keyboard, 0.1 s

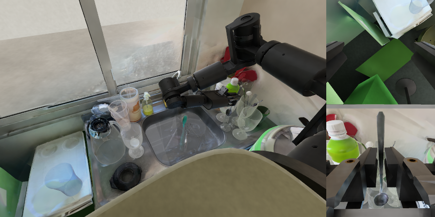R 334 470 533, 86 28 42, 46 -8 -89, 9. L -573 320 59, -14 96 24, 97 18 -15, 78. Base. Head -32 46. Camera 730, 1 72 70, 100 -1 0

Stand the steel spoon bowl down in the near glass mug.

R> f1 i1 x9
